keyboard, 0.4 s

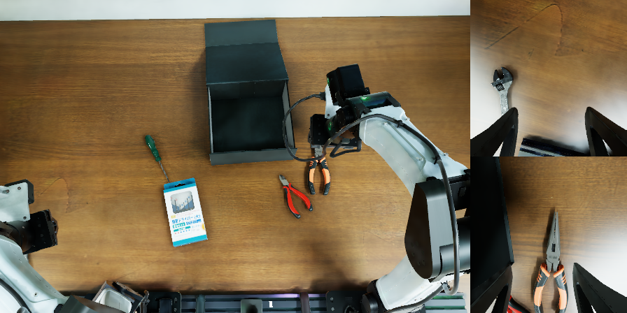R 197 825 345, -12 97 21, 99 12 -1, 53. L -391 774 126, -9 95 28, 96 0 29, 58. Camera 903, 0 94 34, 100 0 0

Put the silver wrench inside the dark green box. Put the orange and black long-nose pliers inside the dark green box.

R> a1 f1 s1 x1 L> a56 f35 s38 i1 q4 j1 x5
